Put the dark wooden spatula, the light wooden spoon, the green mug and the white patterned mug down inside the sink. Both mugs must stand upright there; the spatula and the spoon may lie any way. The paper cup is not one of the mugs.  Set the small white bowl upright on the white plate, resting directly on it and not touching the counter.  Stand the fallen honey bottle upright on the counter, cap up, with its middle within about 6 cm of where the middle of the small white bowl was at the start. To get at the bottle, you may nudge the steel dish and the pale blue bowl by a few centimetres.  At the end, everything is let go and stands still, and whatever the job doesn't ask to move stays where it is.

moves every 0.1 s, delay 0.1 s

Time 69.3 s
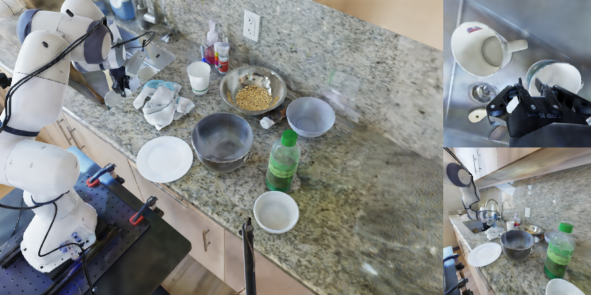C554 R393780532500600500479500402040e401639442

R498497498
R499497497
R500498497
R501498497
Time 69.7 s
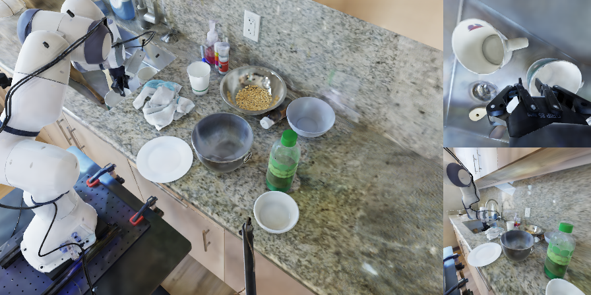C554 R392779532500600501480500402040e401639442

R500498497
R500498497
R499498497
R499499496
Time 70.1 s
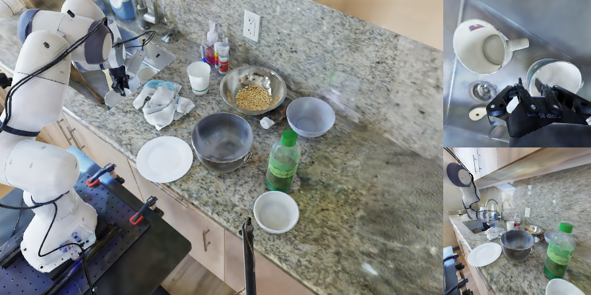C554 R392779532499600500480500402040e401639442

R500499497
R500500497
R500500498
hold
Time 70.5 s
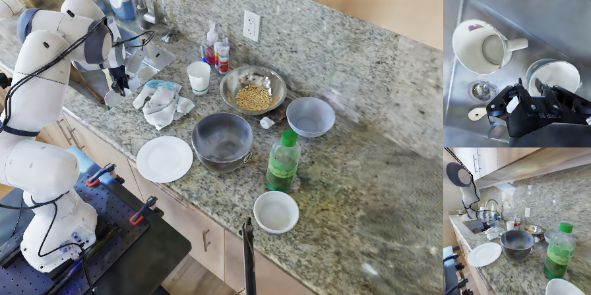C554 R392779532500600500481500402040e401638442

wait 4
R500490500
R500479500
R501459498
R501443495
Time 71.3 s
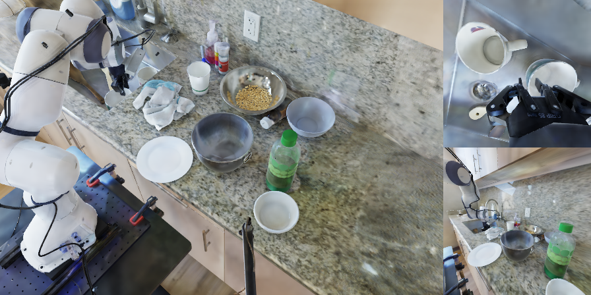C554 R393773532500600500481500402040e402633439

R508430482500503501500
R514424469499505501500
R522426453499509502500
R527431442498513502500
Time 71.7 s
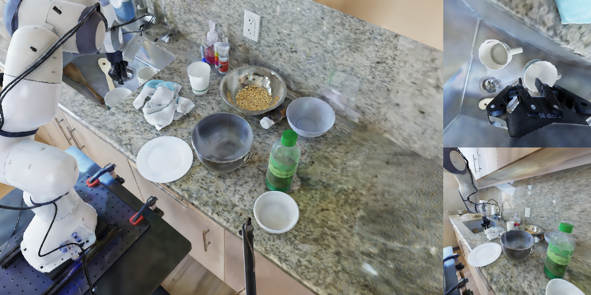C554 R397755528500600500476500403040e403621431

R531438433498515503500
R532443429499517503500
R533448427499518503500
R534451426499519503500
